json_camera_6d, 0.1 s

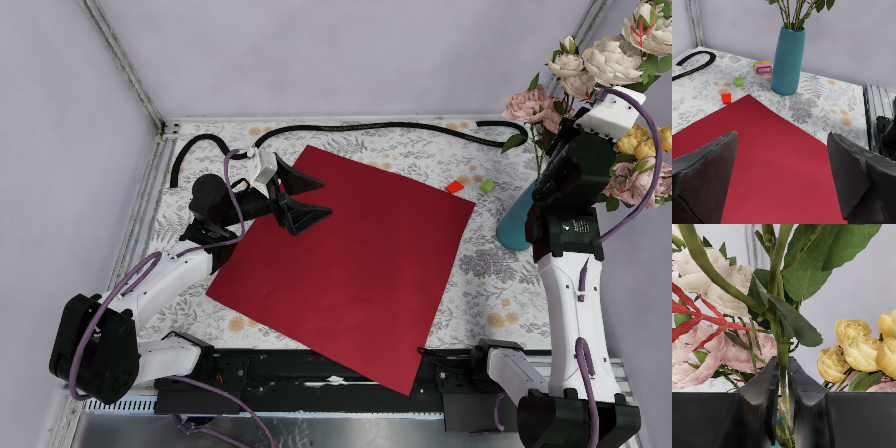R 423 -166 681, 55 -77 32, 83 46 -32, 4. L -30 -53 771, 96 -28 0, 23 77 -60, 69. Camera 950, -3 -50 -87
{"right": {"position": [0.423, -0.166, 0.681], "rotation": [-0.095, -0.442, -0.892, 0.827, 0.464, -0.318], "gripper": 0.004}, "left": {"position": [-0.030, -0.053, 0.771], "rotation": [-0.170, -0.571, -0.804, 0.229, 0.770, -0.595], "gripper": 0.069}}

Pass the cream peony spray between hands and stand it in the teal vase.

{"right": {"position": [0.430, -0.156, 0.701], "rotation": [-0.106, -0.420, -0.901, 0.822, 0.473, -0.317], "gripper": 0.000}, "left": {"position": [-0.030, -0.053, 0.771], "rotation": [-0.169, -0.571, -0.803, 0.229, 0.770, -0.596], "gripper": 0.070}}
